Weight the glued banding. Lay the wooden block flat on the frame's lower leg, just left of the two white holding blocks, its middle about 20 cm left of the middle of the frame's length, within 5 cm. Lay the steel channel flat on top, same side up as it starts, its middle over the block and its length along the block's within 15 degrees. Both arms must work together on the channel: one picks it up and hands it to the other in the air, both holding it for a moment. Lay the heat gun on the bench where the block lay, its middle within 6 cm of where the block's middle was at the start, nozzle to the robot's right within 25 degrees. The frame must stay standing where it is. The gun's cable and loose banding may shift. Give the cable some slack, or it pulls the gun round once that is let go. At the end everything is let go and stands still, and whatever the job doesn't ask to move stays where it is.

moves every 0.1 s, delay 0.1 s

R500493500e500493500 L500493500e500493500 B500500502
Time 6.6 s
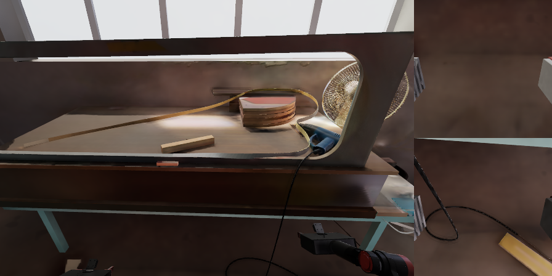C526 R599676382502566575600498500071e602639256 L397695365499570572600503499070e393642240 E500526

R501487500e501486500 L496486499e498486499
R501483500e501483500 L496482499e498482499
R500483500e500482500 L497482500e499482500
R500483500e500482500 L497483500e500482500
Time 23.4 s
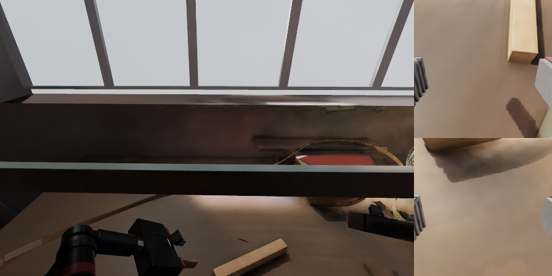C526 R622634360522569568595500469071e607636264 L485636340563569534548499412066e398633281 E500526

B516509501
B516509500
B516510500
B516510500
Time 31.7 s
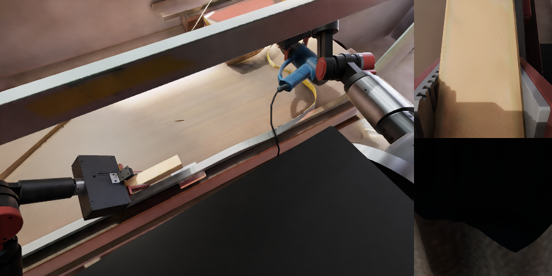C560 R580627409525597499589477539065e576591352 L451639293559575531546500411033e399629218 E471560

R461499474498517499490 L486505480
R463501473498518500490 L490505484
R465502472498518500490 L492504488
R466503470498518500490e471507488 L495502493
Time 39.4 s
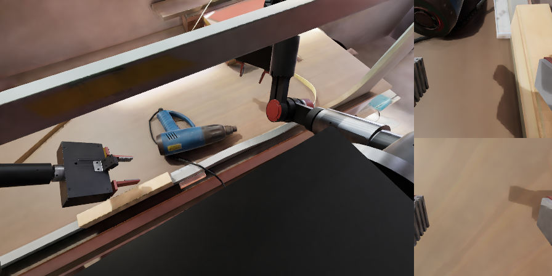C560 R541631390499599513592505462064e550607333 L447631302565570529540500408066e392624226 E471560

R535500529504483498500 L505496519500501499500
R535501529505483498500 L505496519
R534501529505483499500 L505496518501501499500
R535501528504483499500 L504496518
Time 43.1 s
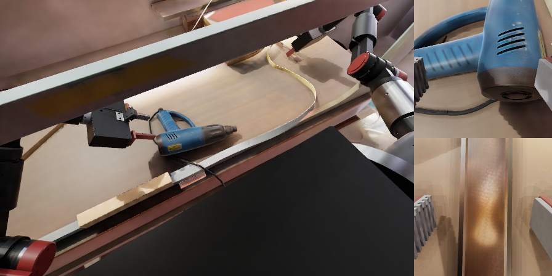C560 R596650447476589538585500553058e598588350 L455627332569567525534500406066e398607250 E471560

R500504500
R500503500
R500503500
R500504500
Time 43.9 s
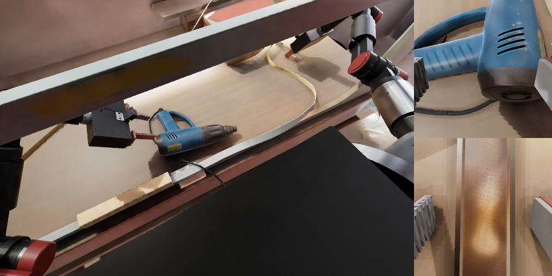C560 R596653448476589539585501553057e599588350 L455627332569567525534500406066e398607250 E471560

R500500500
R500500500
R500501499
R500499499
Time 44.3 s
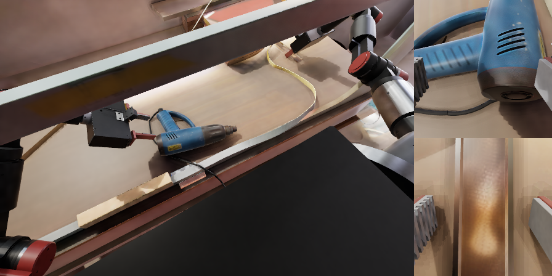C560 R596653448475589539585500553056e599588350 L455627332569567525534500406066e398607250 E471560

R500499499
hold
hold
R500500499500500500460
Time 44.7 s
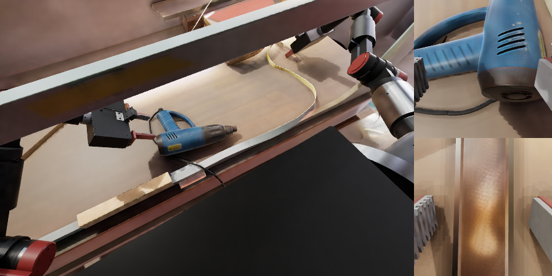C560 R596653448476589539585500553056e599589350 L455627332569567525534500406066e398607250 E471560

R500500499500500500460
R500500500500500500460
R500499500500500500466
R500499500500500500467
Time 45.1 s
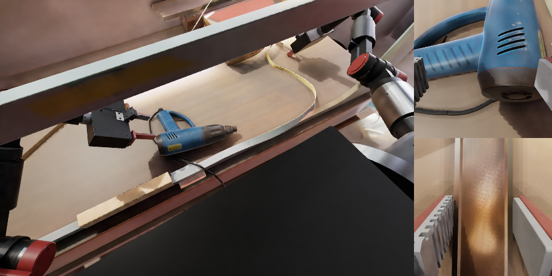C560 R597653448476589539585500553034e599589350 L455627332569567525534500406066e398607250 E471560

R500500500500500501467
hold
hold
hold
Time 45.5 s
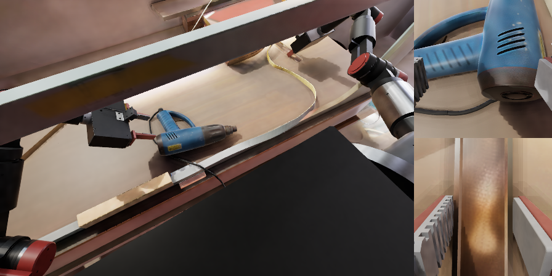C560 R597653448476589539585500553034e599589350 L455627332569567525534500406066e398607250 E471560

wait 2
R501498499
R502496498499500499490
R506493493497500497490
R509490489496501497490
R511488483493501496490
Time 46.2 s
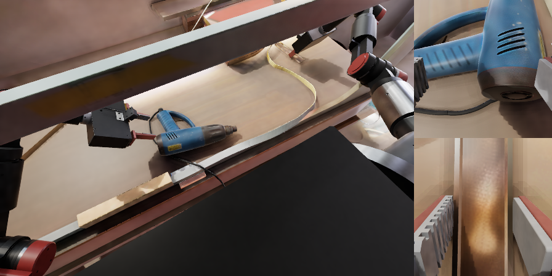C560 R598651445478591536585500553034e599588350 L455627332569567525534500406066e398607250 E471560

R514486478491500494490
R516485477490500493490
R516486476489500493490
R513483478490499494490
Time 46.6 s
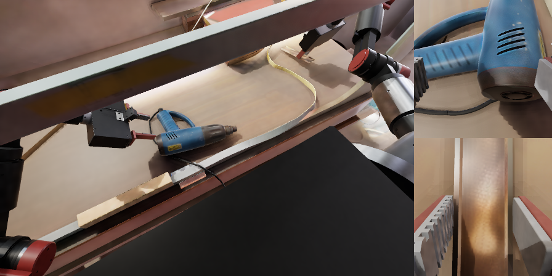C560 R604646435486597522585500553034e598586351 L455627332569567525534500406066e398607250 E471560

R510481479492499495490
R502476481495498497490
R495472483498497498490
R482474483501494501490
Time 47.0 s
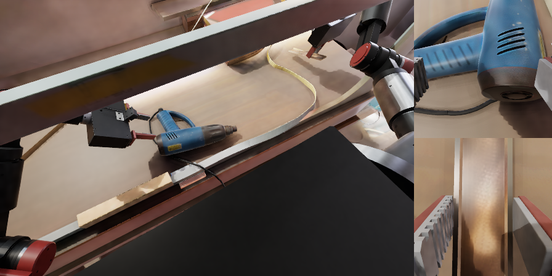C560 R607636426493599512584500554034e597584352 L455627332569567525534500406066e398607250 E471560

R472477482503491503490
R462485480504488504490
R455492478504485505490
R451496476504484506490
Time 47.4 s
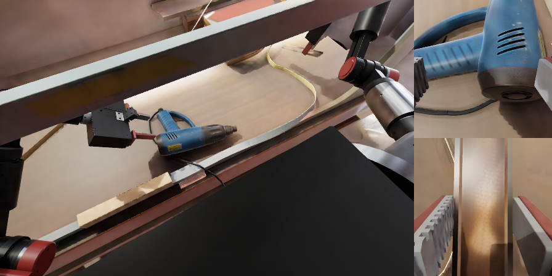C560 R594628418486598515574500567034e593592349 L455627332569567525534500406066e398607250 E471560

R450498475505484506490
R450499474505484505490
R450499473504484505490
R451499472503485505490
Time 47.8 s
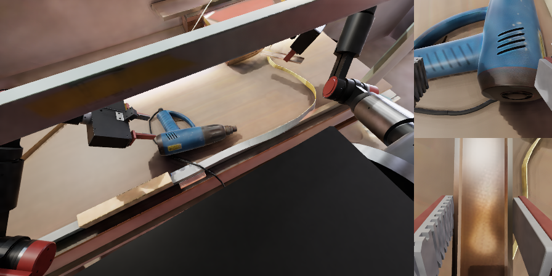C560 R572626407475595517556500583034e586602344 L455627332569567525534500406066e398607250 E471560

R453499470502485504490e486515488
R454499468501485503490e486513489
R456500467501486502490
R455501466500486502490
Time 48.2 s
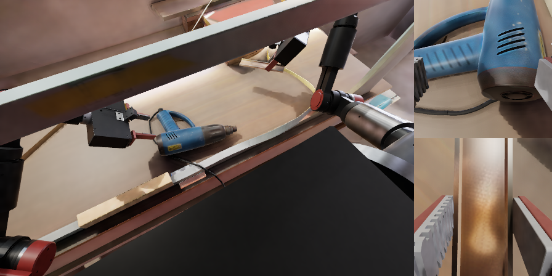C560 R551626394466593513536500593034e578609339 L455627332569567525534500406066e398607250 E471560

R455501465500486502490
R455500465500486502490
R456500466500486502490
R456500466500486502490
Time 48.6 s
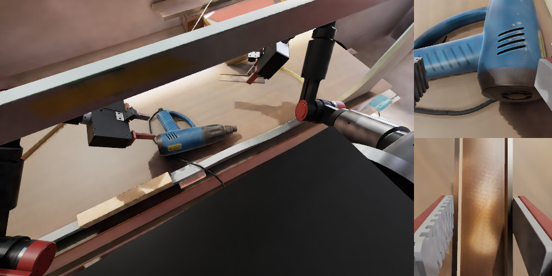C560 R532626379461592505515501599034e568613334 L455627332569567525534500406066e398607250 E471560

R455500465500486502490e482505489
R455500465500486502490e483504489
R457500465500486502490
R456500465500486502490
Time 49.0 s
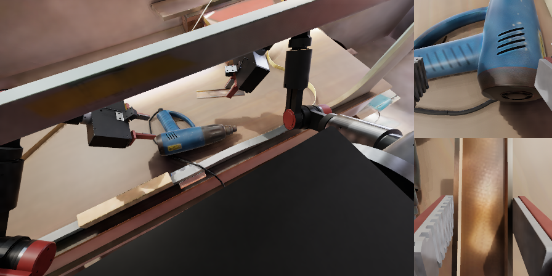C560 R512626364459591496493501600034e559615329 L455627332569567525534500406066e398607250 E471560

R455500466500486502490
R456500468500487502490
R457500469500488502490
R460500473500491502490
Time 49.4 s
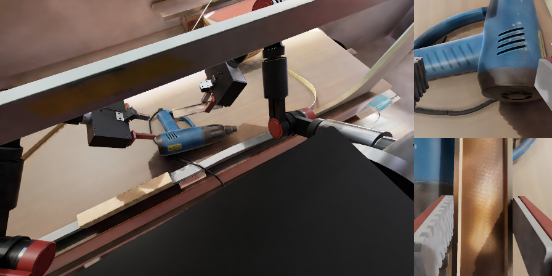C560 R493627349458590488474501596034e548615324 L455627332569567525534500406066e398607250 E471560

R462499478500494501490e483495493
R463499483e484494495
R465499487
R470499488
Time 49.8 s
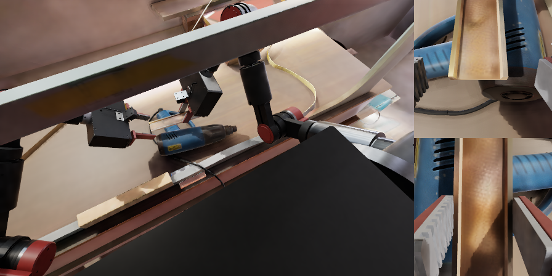C560 R476627340457589484466500594034e540613320 L455627332569567525534500406066e398607250 E471560

R474499490
R482499494
R489499496
R494500498
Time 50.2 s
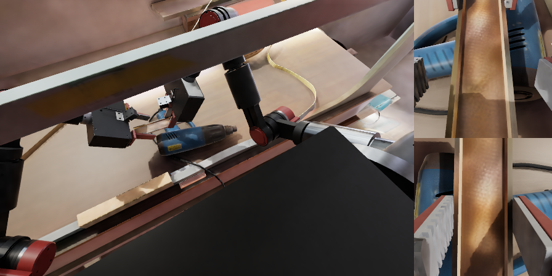C560 R467627337458589484466500594034e534611317 L455627332569567525534500406066e398607250 E471560

hold
hold
hold
L499499500500500500486
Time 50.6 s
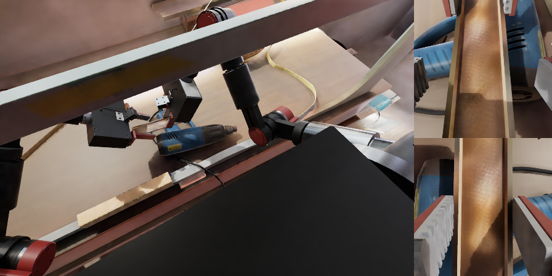C560 R466627336457589484466500594034e534611317 L455627332569567525534500406066e398607250 E471560

L499499501500500500486
L500499501500500500460
L500499500500500500460
L500500500500500500460
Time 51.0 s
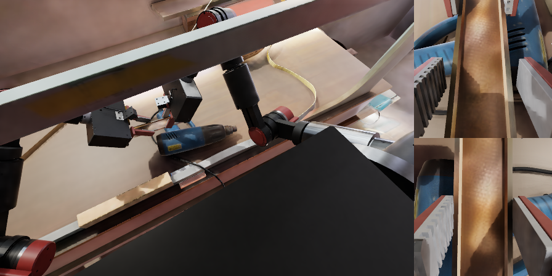C560 R466627336457589484466500594034e534611317 L455627332569567525534500406038e398606250 E471560

L500500500500500500467
L500499500500500500467
L500500500500500500467
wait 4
R500499500500500500522
R500499500500500500522
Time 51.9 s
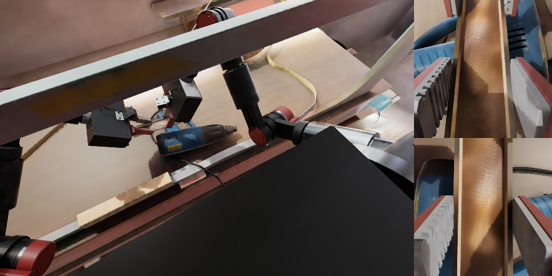C560 R466626336457589484466500594035e534611317 L455627332569567525534500406033e398606250 E471560

R500500500500500500518
R500500500500500500506
hold
hold
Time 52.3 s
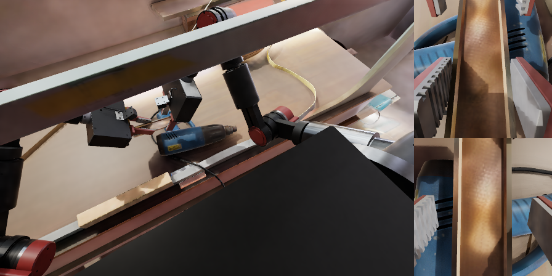C560 R466626336457589484466500594055e534611317 L455627332569567525534500406033e398607250 E471560

hold
R503497501
R506494502
R511490504 L497500495
R515486507500501501500 L495501490
R522486515499504503500 L491504479500499500490
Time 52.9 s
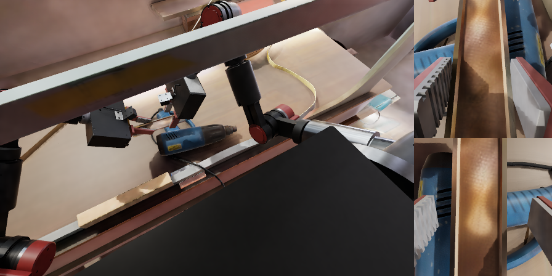C560 R469623338457589485466500594055e535610319 L455626331570567526534501406033e397608248 E471560

R527487521499506504500 L486507469500497500490
R530492525499508506500 L482509460499497500490
R531497528498509507500 L480510455499497500490
R525500523498508505500 L482509454
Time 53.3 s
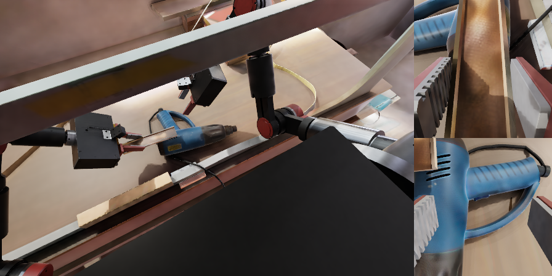C560 R481619347449585488476499597055e541612323 L448628317569567528537501407034e393617237 E471560

R518500517499506504500 L484508455500497500490
R510500510500503503500 L488507456499497500490
R504500504 L490505456499497500490
L491504460
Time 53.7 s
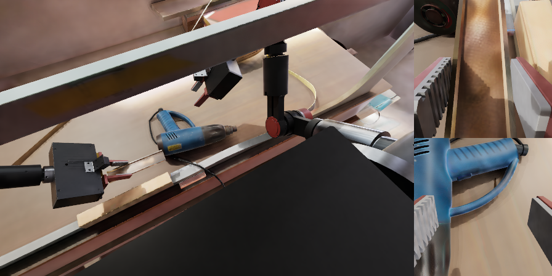C560 R488619354444582491483500599055e547614324 L441631295567567532542501409034e390626219 E471560

L493505462500498500490
L495506470499498501490
L497507478
L499506488499499501490
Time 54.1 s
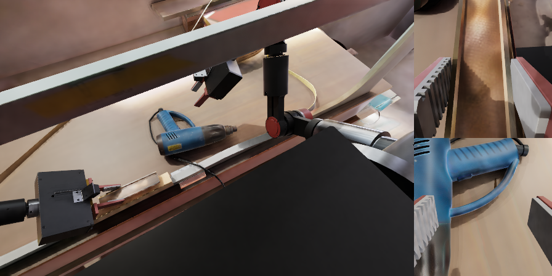C560 R488619354444582491483500599055e547614324 L439633283567567532543500410034e390630208 E471560

L500506494
L500504497499500501490
L500503499
hold
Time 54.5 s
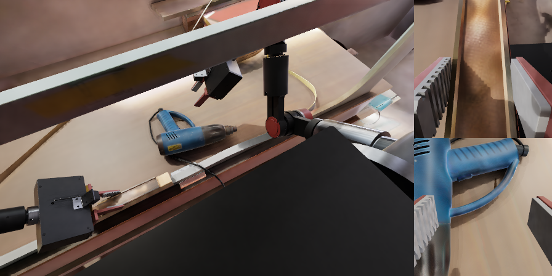C560 R488619354444582491483500599055e547614324 L439635281566568532544500410034e390630204 E471560

hold
hold
hold
L500499500500500501522
L500499500500500501522
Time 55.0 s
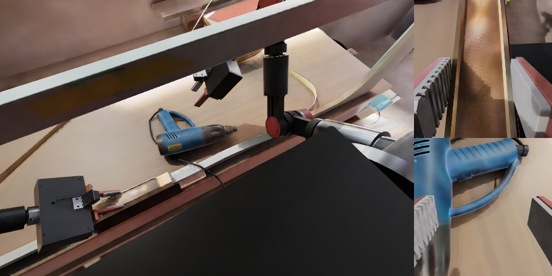C560 R488619354444582491483500599055e547614324 L439635280565569532544500410035e390630204 E471560

L500500500500500500517
L500500500500500500505
hold
hold
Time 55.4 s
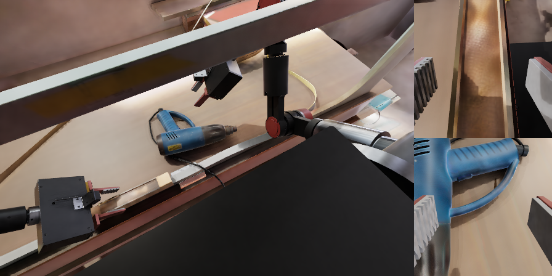C560 R488619354444582491483500599055e547614324 L439635280565569532544500410054e390630204 E471560

hold
L499497500501500499500
L499495499501500498500
L497491499502499496500
L496487499503500495500
L492484503503500494500
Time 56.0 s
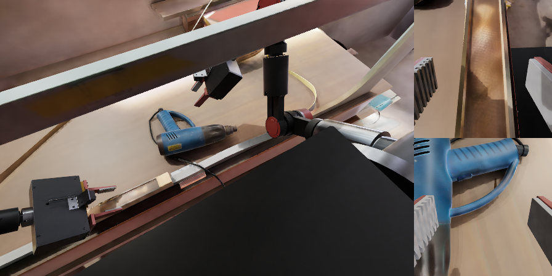C560 R488619354444582491483500599055e547614324 L437632280568565534545500411054e389630204 E471560

L488482508503499493500
L486485512503498494500
L486488515503498495500
L489491513502498496500
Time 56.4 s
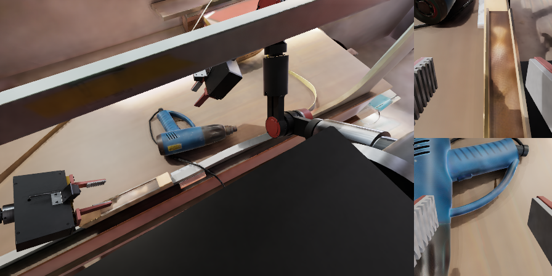C560 R488619354444582491483500599055e547614324 L433626284573557538546500411054e387629204 E471560

L492494509501498497500
L496498504
hold
hold
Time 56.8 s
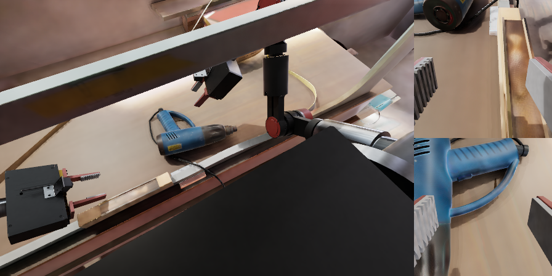C560 R488619354444582491483500599055e547614324 L430624287574554540548499412054e386629205 E471560

hold
B500506500
B500511500
B500515500
B501518500
B501518500
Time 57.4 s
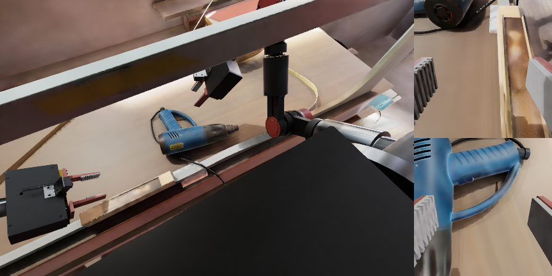C560 R488619354444582491483500599055e547614324 L430624287574554540548499412054e386629205 E471560

B501518500
B501518500
B501518500
B501518500
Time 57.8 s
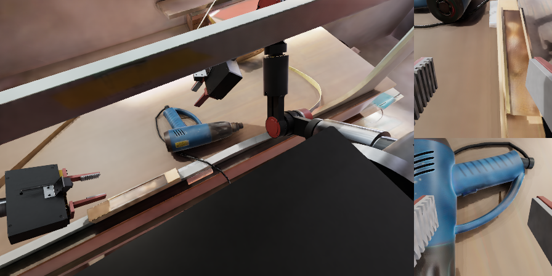C560 R488619354444582491483500599055e547614324 L430624287574554540548499412054e386629205 E471560

B502518500
B502519500
B502519500
B501519500
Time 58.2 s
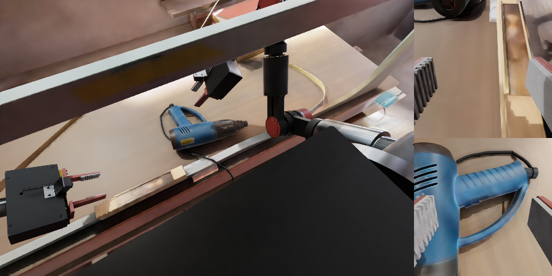C560 R488619354444582491483500599055e547614324 L430624287574554540548499412054e386629205 E471560

B501518500
B501518500
B501518500
B501518500
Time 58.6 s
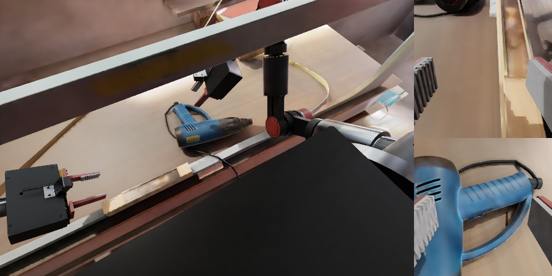C560 R488619354444582491483500599055e547614324 L430624287574554540548499412054e386629205 E471560

B502518500
B502518500
B502518500
B501513500
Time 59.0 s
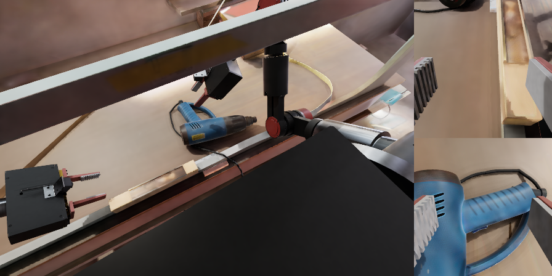C560 R488619354444582491483500599055e547614324 L430624287574554540548499412054e386629205 E471560

B501509500
hold
hold
hold
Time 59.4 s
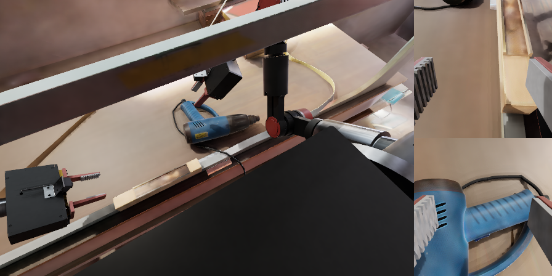C560 R488619354444582491483500599055e547614324 L430624287574554540548499412054e386629205 E471560

hold
hold
hold
hold
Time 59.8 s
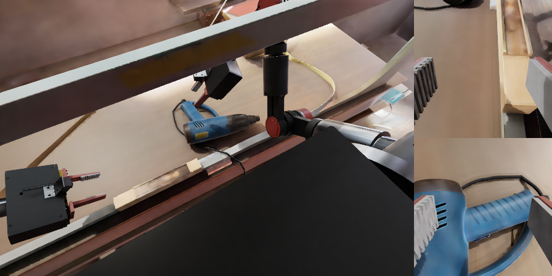C560 R488619354444582491483500599055e547614324 L430624287574554540548499412054e386629205 E471560

hold
hold
hold
hold
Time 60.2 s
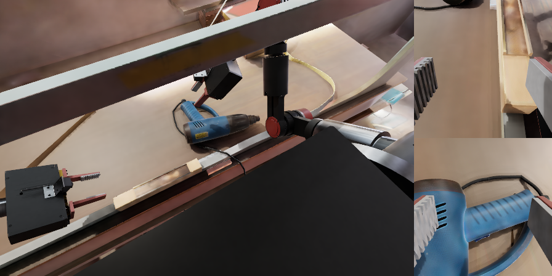C560 R488619354444582491483500599055e547614324 L430624287574554540548499412054e386629205 E471560

hold
hold
hold
hold
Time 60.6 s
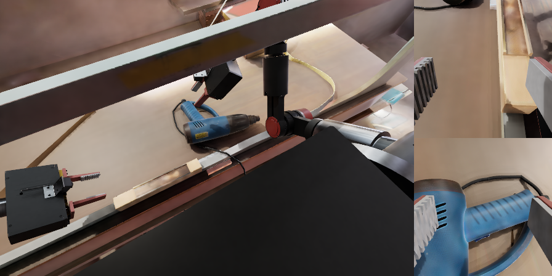C560 R488619354444582491483500599055e547614324 L430624287574554540548499412054e386629205 E471560

done
